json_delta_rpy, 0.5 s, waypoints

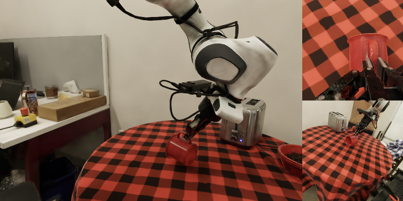R 599 -16 127, 0 55 -83, 100 0 0, 13. Camera 129 -316 384, 68 70 -24, 72 -70 1

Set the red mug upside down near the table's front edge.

{"arm": {"position": {"x": -66.9, "y": 34.8, "z": 25.9}, "rotation": {"roll": -32.9, "pitch": -0.1, "yaw": -5.5}, "grip": 0.00}}
